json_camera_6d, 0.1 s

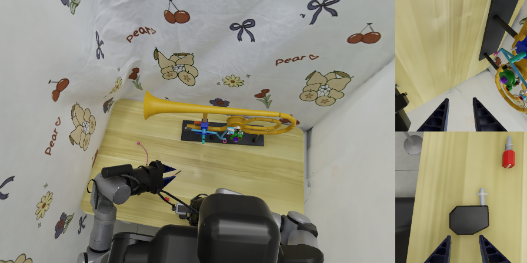R -44 354 1208, -51 33 79, 7 -91 42, 31. L -96 165 1107, 61 -5 79, 5 -99 -10, 28. Camera 1292, 1 -41 -91
{"right": {"position": [-0.044, 0.354, 1.208], "rotation": [-0.856, -0.268, -0.442, 0.069, -0.906, 0.417], "gripper": 0.031}, "left": {"position": [-0.096, 0.165, 1.107], "rotation": [-0.794, -0.106, 0.598, 0.054, -0.993, -0.104], "gripper": 0.028}}

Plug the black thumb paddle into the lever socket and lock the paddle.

{"right": {"position": [-0.048, 0.354, 1.218], "rotation": [-0.857, -0.267, -0.442, 0.067, -0.906, 0.417], "gripper": 0.061}, "left": {"position": [-0.096, 0.165, 1.107], "rotation": [-0.795, -0.107, 0.597, 0.055, -0.993, -0.105], "gripper": 0.029}}
